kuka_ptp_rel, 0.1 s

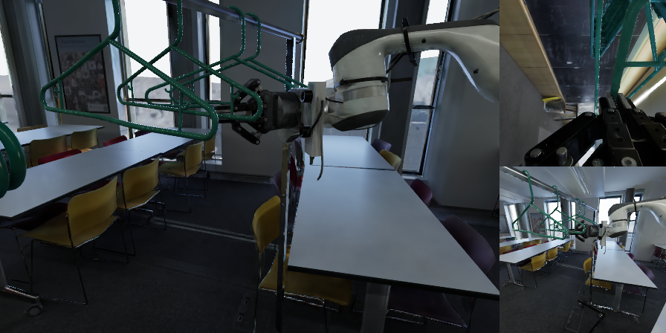R joints 36 -2 -8 -104 98 124 -16, 531 472 650, 11 99 -1, 0 1 100, 8. Camera 56 728 710, 79 -55 -28, -57 -82 1

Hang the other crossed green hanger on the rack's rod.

PTP_REL {A1 -0.03, A2 0.10, A3 0.06, A4 0.10, A5 0.02, A6 0.01, A7 0.01}
GRIP(0.0)
